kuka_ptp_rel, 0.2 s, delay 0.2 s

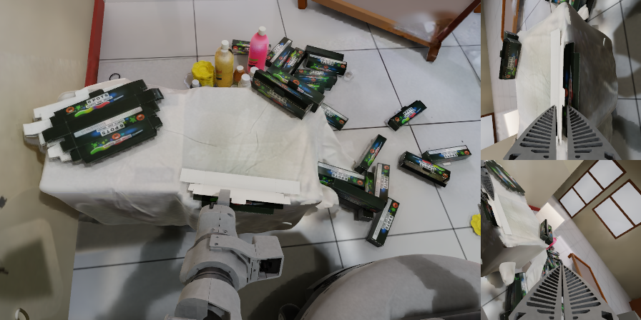R joints -75 -34 -60 -151 -54 -63 -6, 385 -18 507, 92 19 -34, 38 -57 73, 0. L joints 86 64 -6 -114 31 9 -26, 497 368 339, 69 -14 -71, -70 13 -70, 17. Camera 318 392 908, 42 -10 -90, -12 -99 6

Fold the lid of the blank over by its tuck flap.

L: PTP_REL {A1 -1.25, A2 -0.17, A3 1.23, A4 1.19, A5 -0.05, A6 -0.88, A7 0.64}
L: GRIP(16.3)
